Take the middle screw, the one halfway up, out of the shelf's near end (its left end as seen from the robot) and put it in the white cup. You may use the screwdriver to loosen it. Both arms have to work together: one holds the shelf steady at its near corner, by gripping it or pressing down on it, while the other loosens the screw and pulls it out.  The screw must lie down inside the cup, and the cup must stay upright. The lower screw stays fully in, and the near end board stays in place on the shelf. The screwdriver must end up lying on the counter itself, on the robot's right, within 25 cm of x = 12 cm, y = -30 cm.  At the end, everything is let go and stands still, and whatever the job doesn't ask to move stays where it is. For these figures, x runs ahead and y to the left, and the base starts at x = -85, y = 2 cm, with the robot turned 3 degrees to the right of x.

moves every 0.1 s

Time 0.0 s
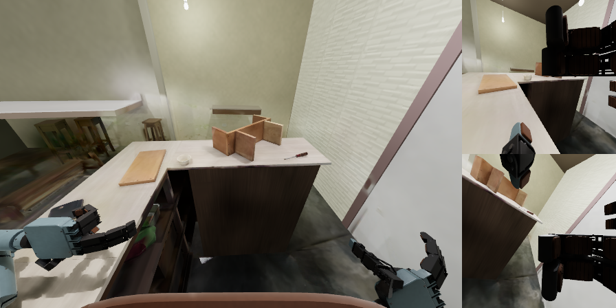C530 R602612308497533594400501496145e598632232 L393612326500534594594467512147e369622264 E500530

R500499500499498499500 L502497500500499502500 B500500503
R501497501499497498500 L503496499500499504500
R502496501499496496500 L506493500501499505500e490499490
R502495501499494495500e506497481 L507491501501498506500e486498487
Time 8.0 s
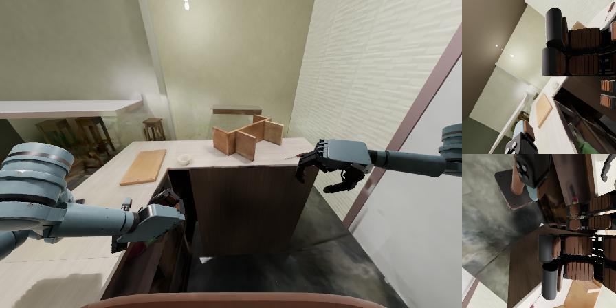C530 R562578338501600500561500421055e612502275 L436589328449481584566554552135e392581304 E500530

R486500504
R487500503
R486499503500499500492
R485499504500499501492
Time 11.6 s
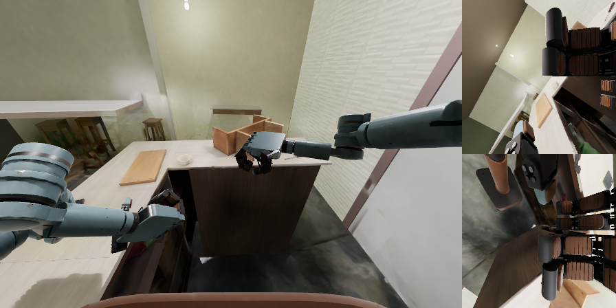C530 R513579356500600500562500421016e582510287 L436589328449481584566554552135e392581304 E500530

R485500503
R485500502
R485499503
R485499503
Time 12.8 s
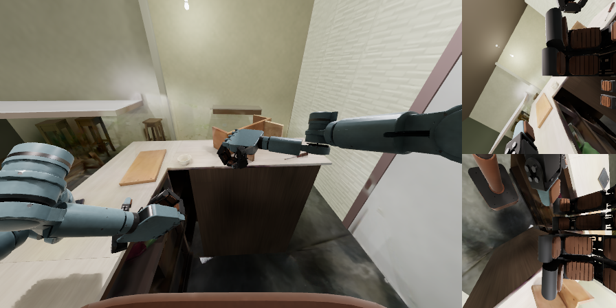C530 R497579362500600500561500421006e572517290 L436589328449481584566554552135e392581304 E500530

R486500502
R487500502
R491500500
R492500500
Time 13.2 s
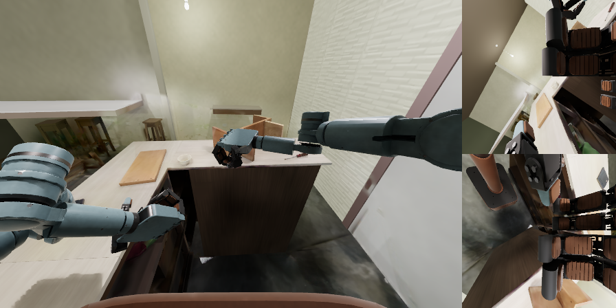C530 R492579363500600500562500421006e569519290 L436589328449481584566554552135e392581304 E500530

R490500501
R489500501
R490499501
R491499501
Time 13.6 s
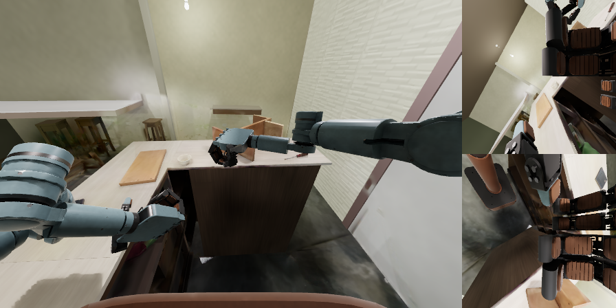C530 R489579365500600500562500421006e567521291 L436589328449481584566554552135e392581304 E500530

R492500500
R493500500
R493500500
R493500500
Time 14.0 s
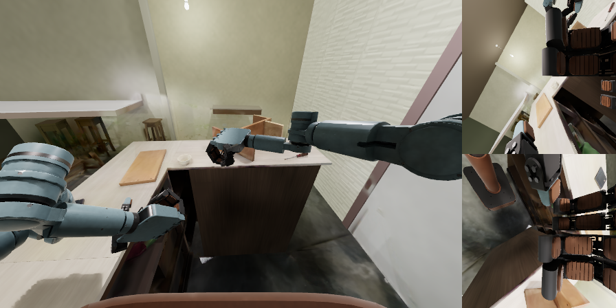C530 R486579365500600500562500421006e566523291 L436589328449481584566554552135e392581304 E500530

R494500499
R495500499
R495500499
R495499499
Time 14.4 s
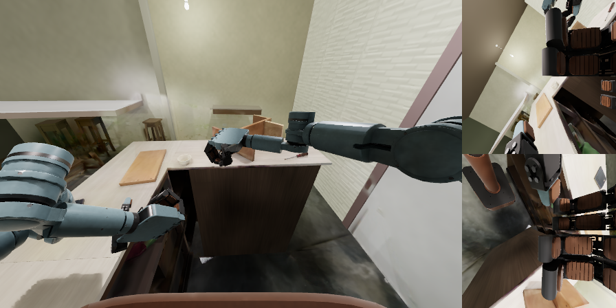C530 R485579366500600500562500421006e565524292 L436589328449481584566554552135e392581304 E500530

R495499499500499500493
R496500499500499500493
R496500499
R496500499
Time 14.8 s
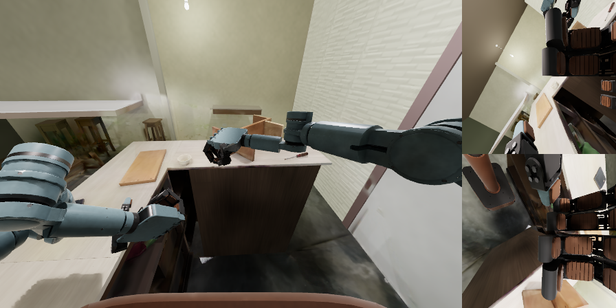C530 R484579366500600500562500422000e564525292 L436589328449481584566554552135e392581304 E500530

R496500499
R496500499
R496499499
R496499499
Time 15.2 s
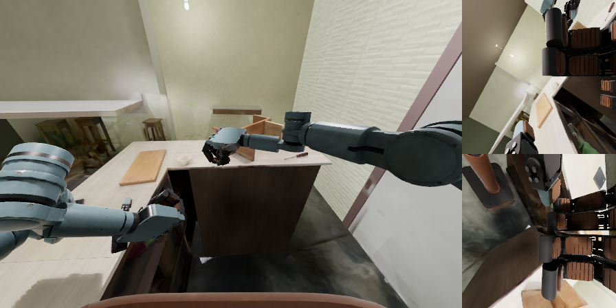C530 R483579367500600500562500422000e564526292 L436589328449481584566554552135e392581304 E500530

R496500499
R496500499
R496500499
R496499498
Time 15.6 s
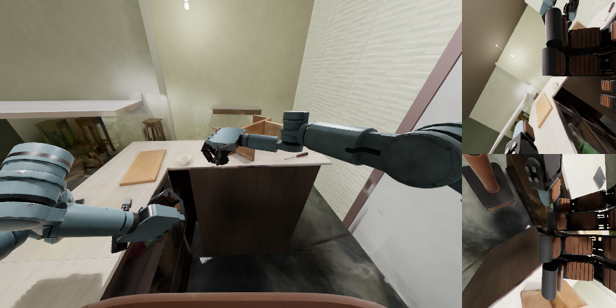C530 R482579367500600500562500422000e563527292 L436589328449481584566554552135e392581304 E500530

R497499498e503499502
R498500498e504499502
R498499497
R498499498
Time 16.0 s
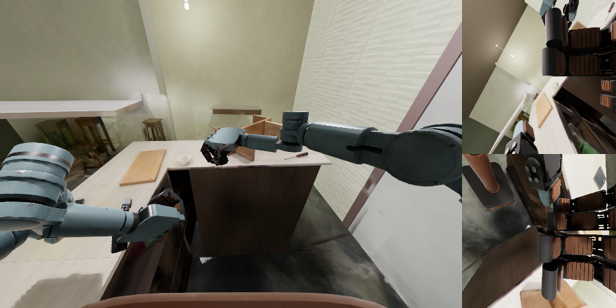C530 R482579367500600500562500422000e564526293 L436589328449481584566554552135e392581304 E500530

R498499499
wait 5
B504497501
B508494503
B512490504
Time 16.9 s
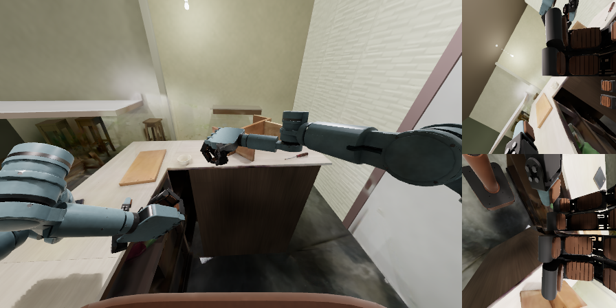C531 R484580369500600500562500421000e566527294 L438589330450481584566554552135e395581306 E500530

B514488505
B515488505
B515488505
B515488505
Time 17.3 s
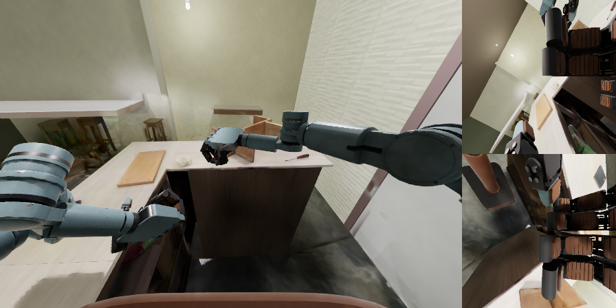C530 R486581367500600500561500421000e568529292 L440591328451481585567554551135e396583305 E500530

B516488505
B516487505
B516487505
B515487505
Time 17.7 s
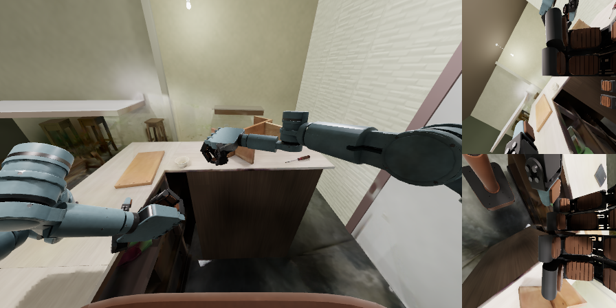C530 R484579373500600500562500421000e565526299 L438588334450481584566554552135e394580311 E500530

B515488506
B515488506
B515488505
B515488505
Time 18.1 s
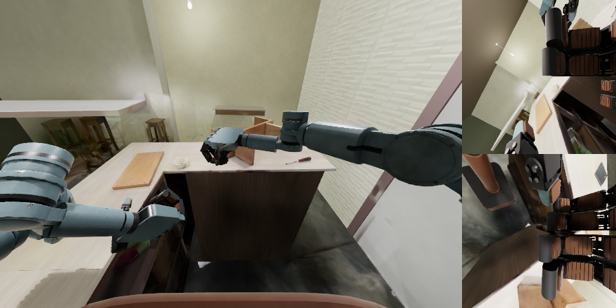C530 R485576371500600500562500421000e567523297 L439585333450481584566554552135e396577309 E500530

B515488505
B516488505
B516488505
B516488506
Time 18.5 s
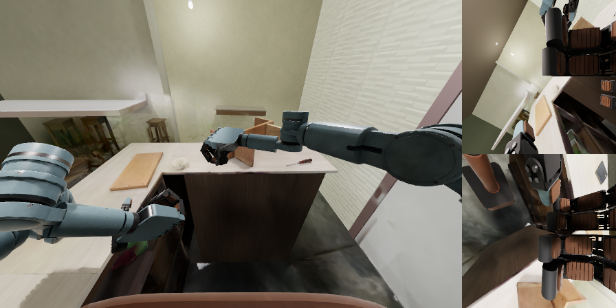C530 R486582368500600500562500421000e568530293 L440592329450481584566554552135e396584305 E500530

B515487506
B515487505
B515487505
B515488505
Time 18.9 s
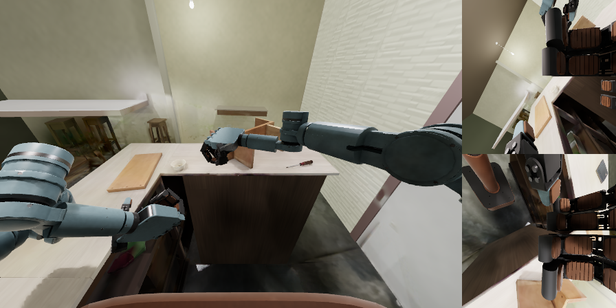C530 R483578370500600500561500421000e565526295 L437588332450481585567554551135e394580308 E500530

B516488506
B516488506
B516488506
B515488505
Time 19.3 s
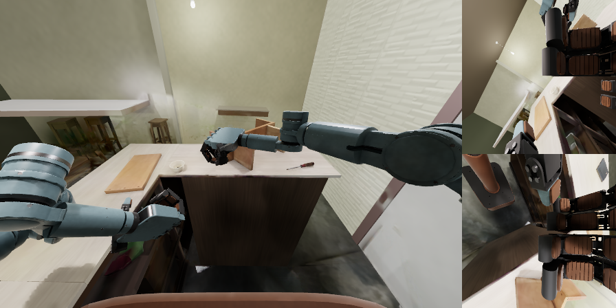C531 R486577364500600500563500422000e569524290 L441587324449481584566554553135e397579300 E500530

B515488505
B515488505
B515487505
B515487506
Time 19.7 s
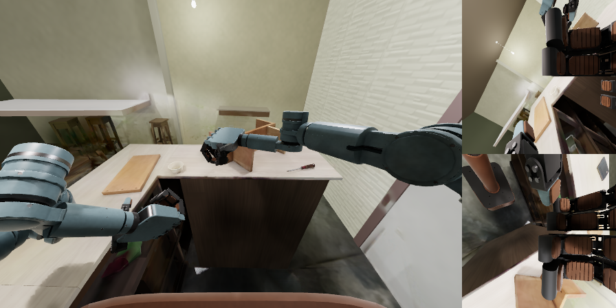C530 R485578366500600500563500422000e567525292 L439587326449481584566554553135e396579302 E500530

B515487506
B515488505
B516488506
B516488505
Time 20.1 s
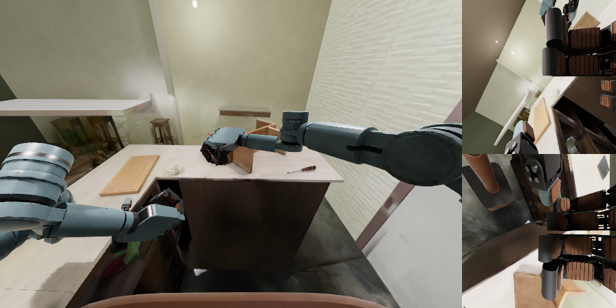C530 R482579367500600500562500422000e564526293 L436589328450481584566554552135e393581305 E500530

B516488505
B515487505
B515487506
B515487506
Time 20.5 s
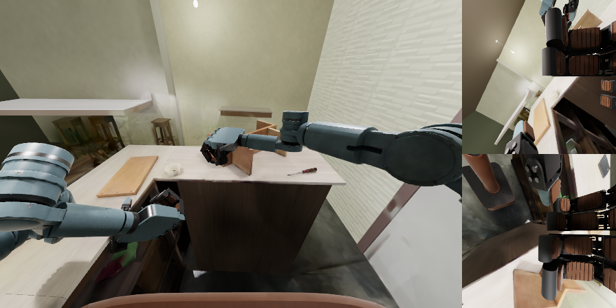C530 R483576364500600500561500421000e564523289 L437585326451481585567554551135e393577303 E500530

B515488506
B515488505
B515488505
B515488505
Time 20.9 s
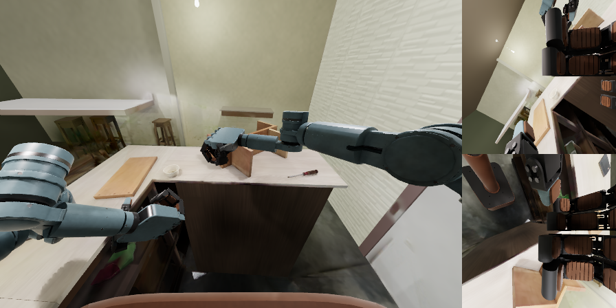C530 R483579368500600500562500422000e565527294 L437589329449481584566554552135e394581305 E500530

B515488505
B515488505
B515487505
B516487506
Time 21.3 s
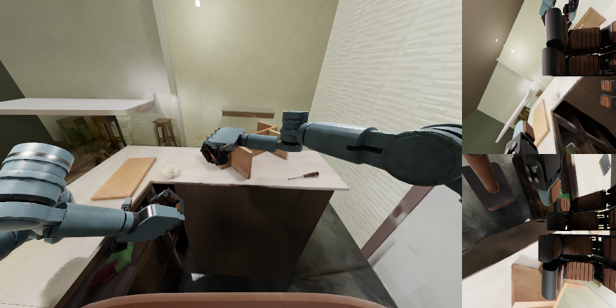C531 R484580368500600500559500420000e564528292 L437590331452481586568554550135e393582309 E500530

B516487506
B516488505
B515488505
B515488505
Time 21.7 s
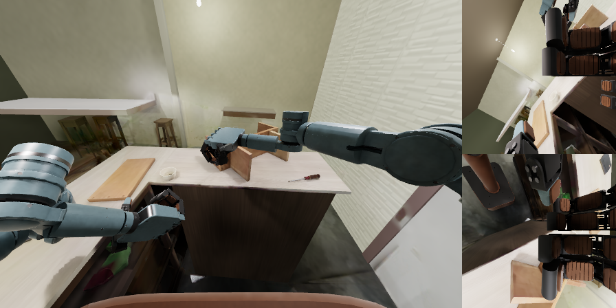C530 R485577366500600500561500420000e566525291 L439587328451481585567554551135e395579306 E500530

B515488506
B515487506
B515487506
B515487505
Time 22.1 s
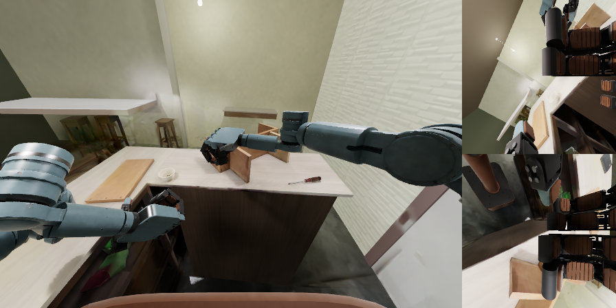C530 R484580368500600500561500421000e566527294 L438589330450481585566554551135e394582307 E500530

B515488505
B516488505
B516488505
B516487506
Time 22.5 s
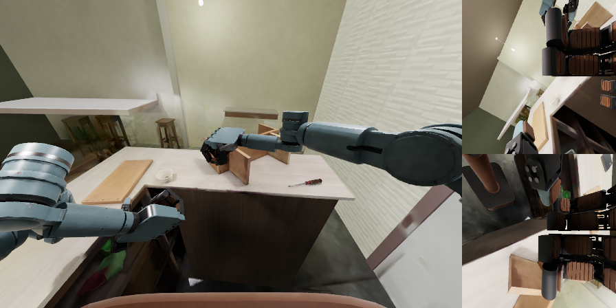C530 R486579367500600500562500421000e568526292 L440589328450481585566554552135e396581305 E500530

B515487506
B515487505
B515488505
B515488505
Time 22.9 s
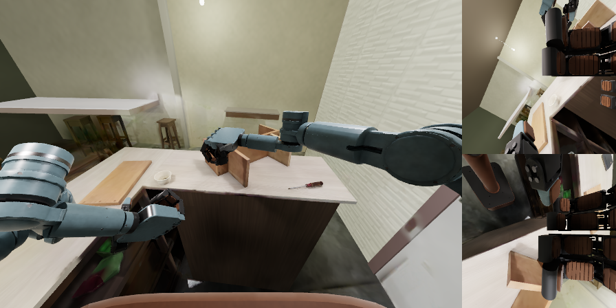C530 R484578368500600500562500421000e566526294 L438588330450481584566554552135e394580306 E500530

B515488506
B515488506
B515487505
B515487505
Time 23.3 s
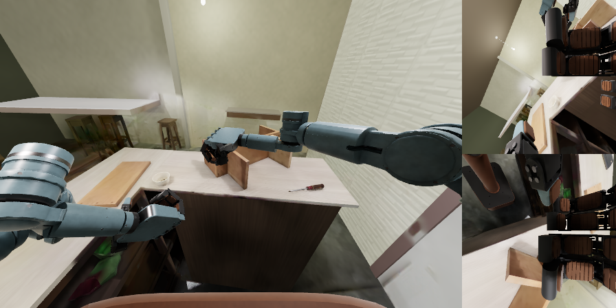C531 R488579367500600500561500421000e570526292 L442588328450481585567554551135e398580305 E500530

B515487505
B515488505
B515488506
B515488506
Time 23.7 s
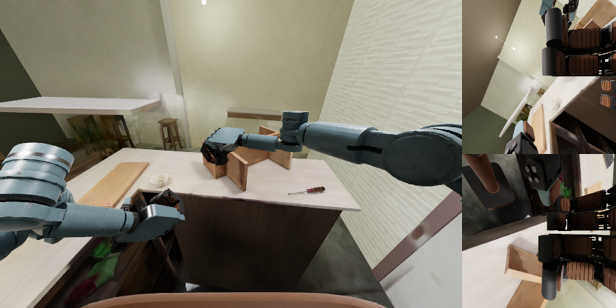C530 R482579374500600500561500421000e564526299 L436588336450481585567554551135e393580312 E500530

B515487505
B515487505
B516487506
B516488505
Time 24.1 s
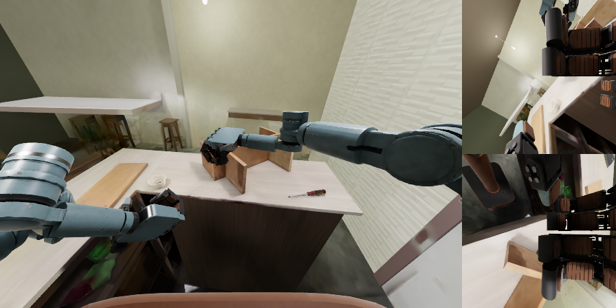C530 R485579369500600500562500421000e567526294 L439588330450481584566554552135e395580307 E500530

B515488505
B515488505
B515488506
B515487506
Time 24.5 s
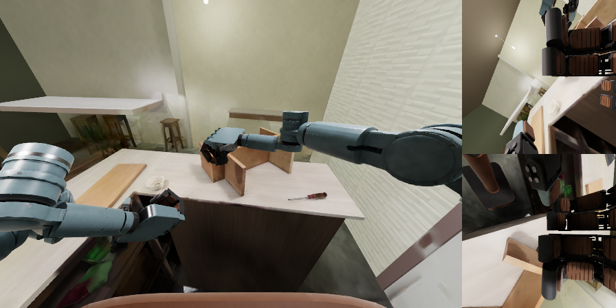C530 R485580368500600500562500422000e568527294 L440590329450481584566554552135e396582306 E500530

B515487506
B515487505
B515487505
B515488505
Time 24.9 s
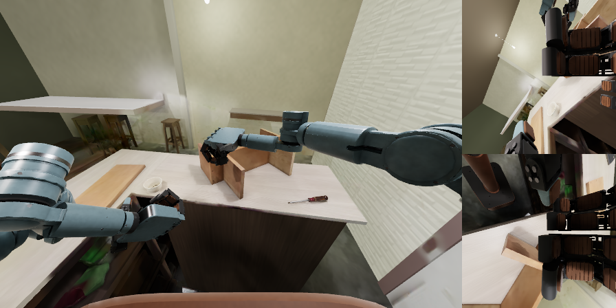C530 R485578369500600500562500421000e567525294 L439587330450481584566554552135e395579306 E500530

B515488505
B515488506
B515487506
B516487505
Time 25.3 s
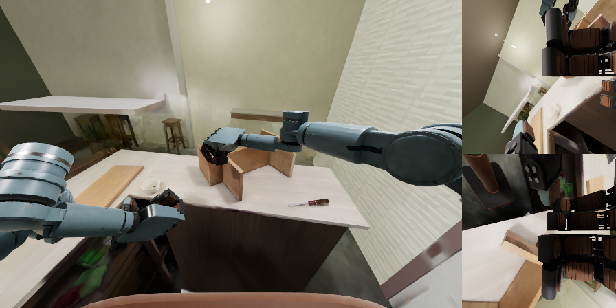C530 R485579369500600500562500422000e567526295 L439589330449481584566554552135e396581306 E500530

B516487505
B516487505
B515488506
B515488506
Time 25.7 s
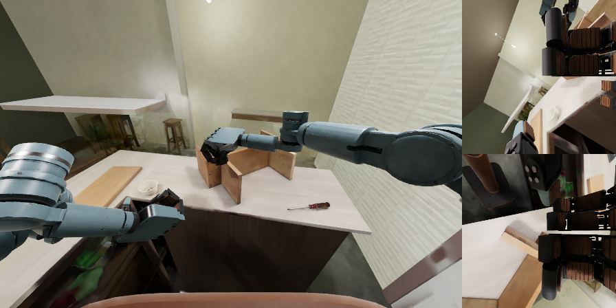C531 R484580367500600500562500421000e566527293 L438589328450481584566554552135e395581305 E500530

B515488506
B515487505
B515487505
B515487505
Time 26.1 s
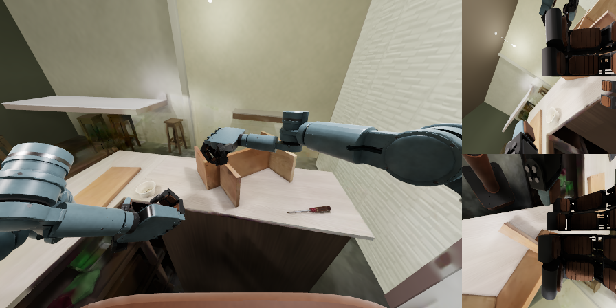C530 R484583371500600500562500422000e566530297 L438592332449481584566554552135e395584308 E500530

B515487505
B515488506
B515488506
B515488505
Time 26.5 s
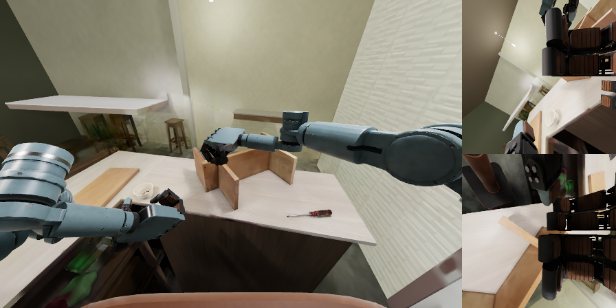C530 R487578371500600500562500421000e569526296 L441588332450481584566554552135e397580308 E500530

B515487505
B515487505
B515487505
B515487506
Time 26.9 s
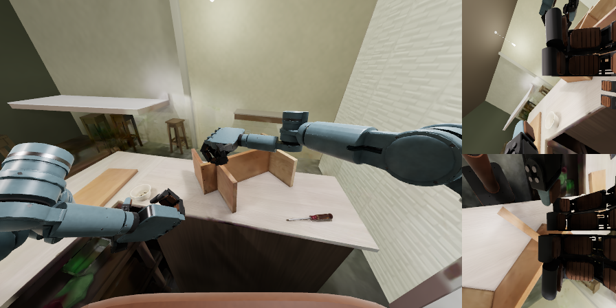C530 R485583368500600500561500421000e566530293 L439592329450481585566554552135e395584306 E500530

B515488506
B515488505
B515488505
B515487505
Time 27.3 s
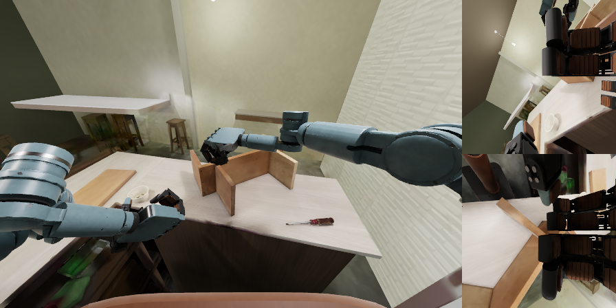C530 R486579369500600500562500422000e568526295 L440588330450481584566554552135e396581307 E500530

B515487505
B515487506
B515488506
B515488506
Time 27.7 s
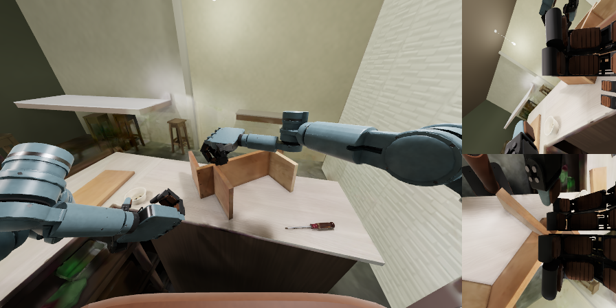C531 R483581366500600500564500423000e567528293 L438590326448481583565554553135e395582301 E500530

B515488506
B515487505
B515487505
B515487505
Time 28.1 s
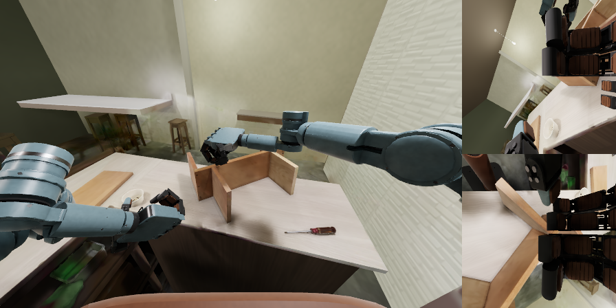C530 R484578369500600500561500421000e566525294 L438587330450481585566554552135e394579307 E500530

B515487505
B515487505
B515488505
B515488506
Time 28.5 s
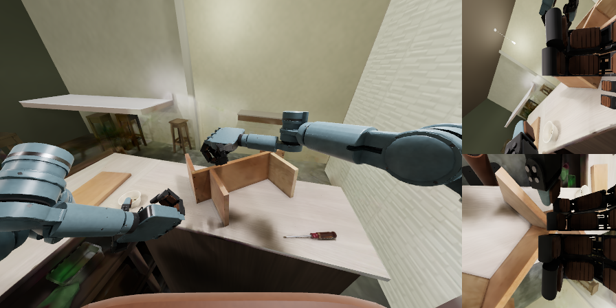C530 R484573368500600500562500421000e566520294 L438583329450481584566554552135e394575306 E500530

B515488506
B515487505
B515487505
B515487505
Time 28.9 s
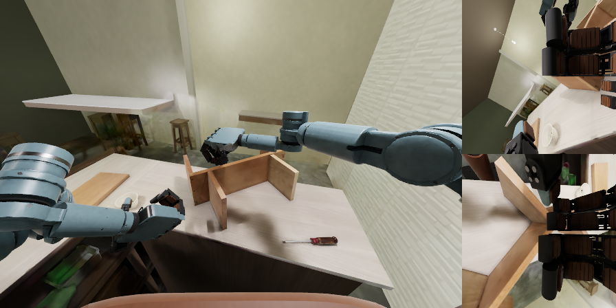C530 R481578369500600500561500421000e563525294 L435588331450481585566554552135e392580307 E500530

B512490504
B508494503
B504497502
hold
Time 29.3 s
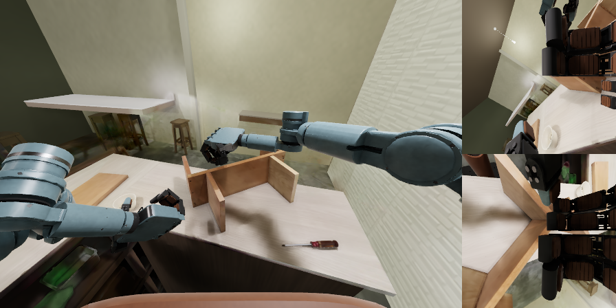C530 R484574369500600500562500422000e566521295 L439583330450481584566554552135e395575307 E500530

hold
hold
R497504502 L503501505500500501500
R494508505500502500500 L505502510499500503500
R492509506 L506503511498500503500
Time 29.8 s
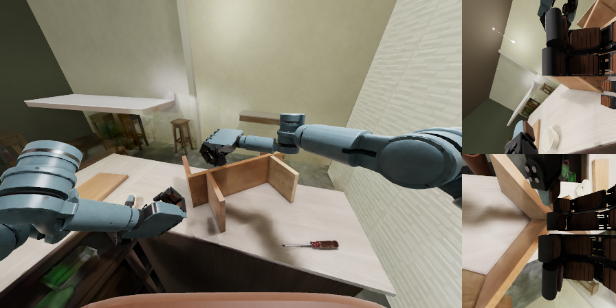C530 R483576371500600500561500421000e565523296 L440584333450480584564557552135e396575307 E500530

R494507504500501500500 L505502509499500502500
R494508505500502500500 L505502509499499503500
R493509506 L506502511498499503500
R492509506500502500500 L507502511498500503500
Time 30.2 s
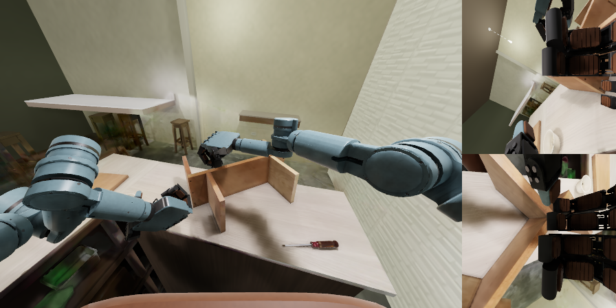C530 R480579373500600500559500419000e563528297 L442585338450480584561560551135e398575307 E500530

R494507505 L505502508e512507499
R494507504500501500500 L505502508499499502500e514508499
R493509506501502500500 L507503510498499503500
R493510506 L507502512498500504500
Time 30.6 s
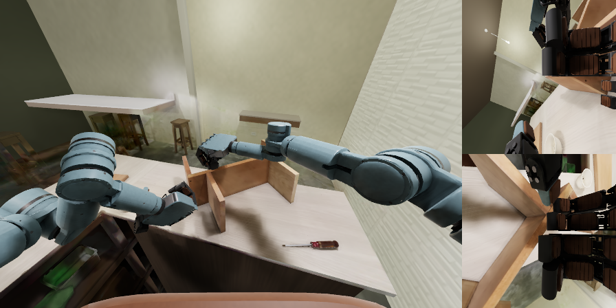C530 R477583376500600500557500418000e561534298 L445585343450479584558564550135e402576307 E500530

R494508504500501500500 L505502509
R494508505500502500500 L505502508499499502500e512505499
R493508505 L506502510499499503500e515505498
R493508505500502500500 L507503509498500503500
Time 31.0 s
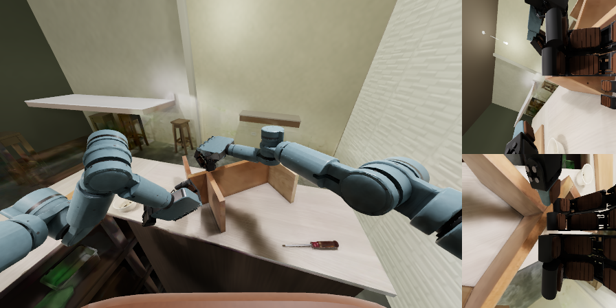C530 R474586378500600500554500416000e559540299 L447586347451478584555567550135e407577307 E500530

R494508505 L505502509498500503500
R496504502 L504502508
L504501507499499502500e512504498
L504501507e514505497
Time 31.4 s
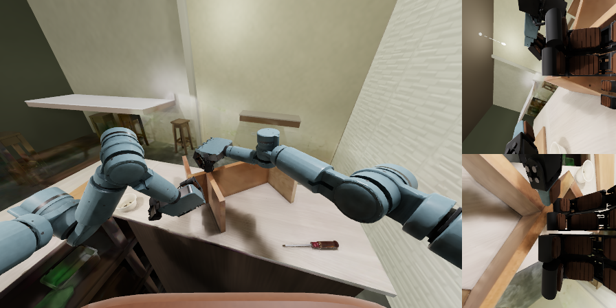C530 R473588379500600500554500416000e557544299 L449586351452477584552570549135e410576307 E500530

L505502505499500501500
L504502505
L503501505499500502500
L502501504
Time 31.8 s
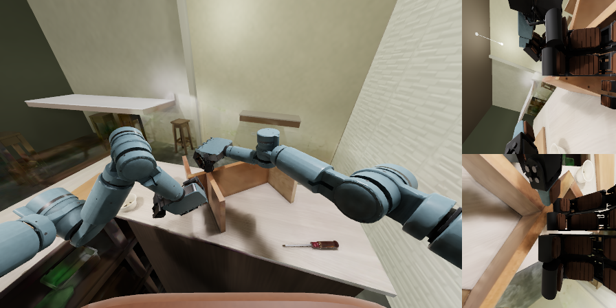C530 R473588379500600500554500416000e557544299 L450587353452478585550572548135e413577306 E500530

L502500504e510505497
L502500504500499501500e512507496
L503502502
L502501503499500501500
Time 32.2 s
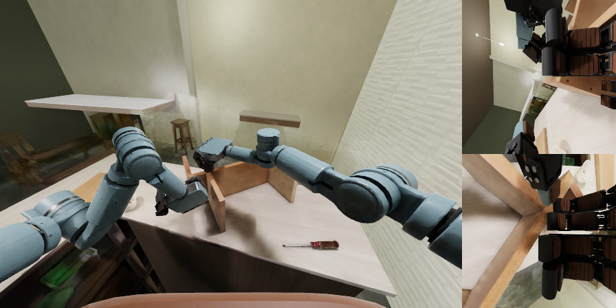C530 R473588379500600500554500416000e557544299 L451587355452477584549573548135e416578305 E500530

L502501503
L502500502
L501500502
L501501502500500501500e508505497
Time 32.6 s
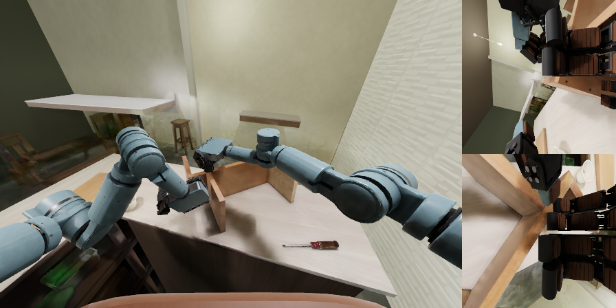C530 R473588379500600500554500416000e557544299 L452588356452477585548573548135e417577305 E500530

L501500502e510505496
L501501501
L501500502
L502500502499500501500
